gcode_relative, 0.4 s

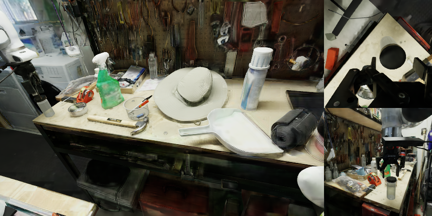R 429 131 116, -1 -1 -100, 76 65 -1, 70. Camera -21 -633 450, 77 27 -57, 28 -96 -8

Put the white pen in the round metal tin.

G91 G1 X-4.2 Y-101.1 Z21.0 A1.2 B-0.9 C-5.6 S70.3
